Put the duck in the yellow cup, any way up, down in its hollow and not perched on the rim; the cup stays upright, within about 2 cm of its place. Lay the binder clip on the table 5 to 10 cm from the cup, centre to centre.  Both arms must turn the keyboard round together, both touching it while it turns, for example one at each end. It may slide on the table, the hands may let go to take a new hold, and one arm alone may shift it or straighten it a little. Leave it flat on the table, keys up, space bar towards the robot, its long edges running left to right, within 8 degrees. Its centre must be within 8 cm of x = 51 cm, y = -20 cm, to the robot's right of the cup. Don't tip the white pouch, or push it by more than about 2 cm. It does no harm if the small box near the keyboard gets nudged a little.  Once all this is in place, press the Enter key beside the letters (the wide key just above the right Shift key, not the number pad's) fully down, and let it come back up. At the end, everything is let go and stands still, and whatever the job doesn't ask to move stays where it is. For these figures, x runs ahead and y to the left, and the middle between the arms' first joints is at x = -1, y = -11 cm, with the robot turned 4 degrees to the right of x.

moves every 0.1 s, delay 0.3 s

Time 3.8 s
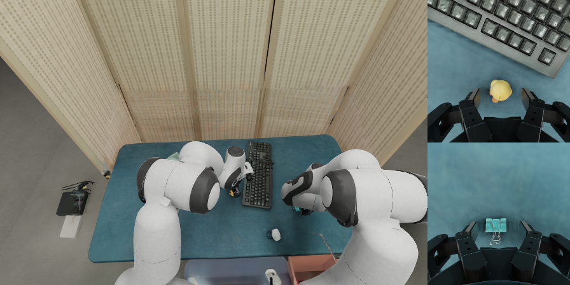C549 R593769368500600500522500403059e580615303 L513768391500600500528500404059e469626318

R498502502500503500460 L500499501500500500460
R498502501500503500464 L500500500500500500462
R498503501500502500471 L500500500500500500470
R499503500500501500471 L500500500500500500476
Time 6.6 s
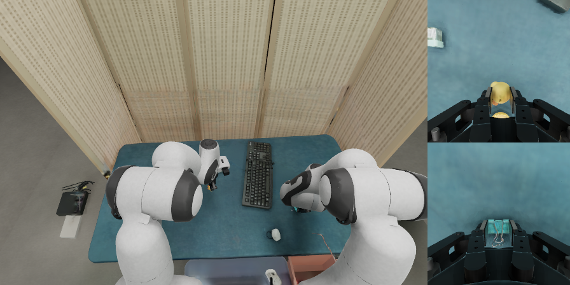C549 R592770369500600500519500402029e580616305 L481755390499600500530500405024e458615307

R501503499 L483513486
R501503499 L494512489
R501503499 L499511492
R501503499 L499510493
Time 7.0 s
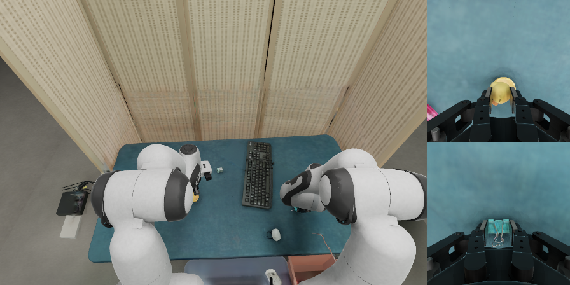C549 R592770369500600500519500402029e580616305 L463758386499600500530500405024e453614305

R501503499 L499507494
R501503499 L499504494
R501503499 L498502495
R501503499 L498501495
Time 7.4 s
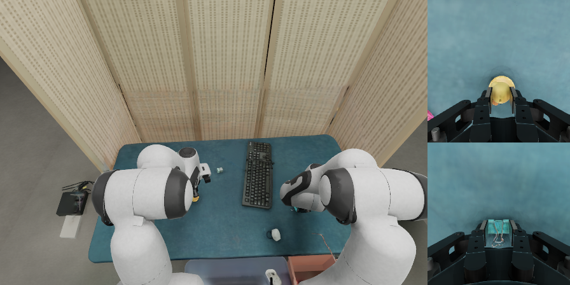C549 R592770369500600500519500402029e580616305 L463761385499600500530500405024e453615306

R501503499 L498501495
R501503499 L498501495
R501503499 L498500495
R501503499 L499499497
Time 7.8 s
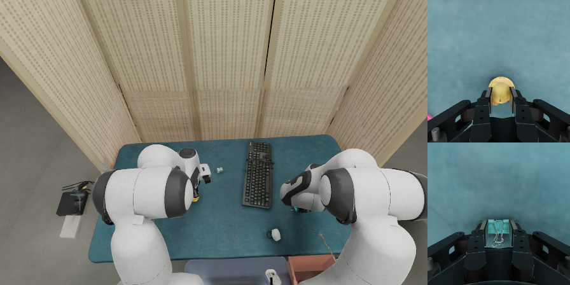C549 R592770369500600500519500402029e580616305 L463762385499600500530500404024e453615307

R501503499 L500498498
R501503499 L501498499
R501503499 L502497499
R501503499 L502497500
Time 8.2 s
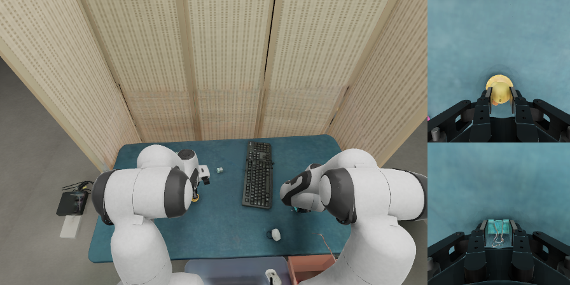C549 R592770369500600500519500402029e580616305 L462763384500600500529500404024e453615307

R501503499 L501498500
R501503499
R501503499
R501503499
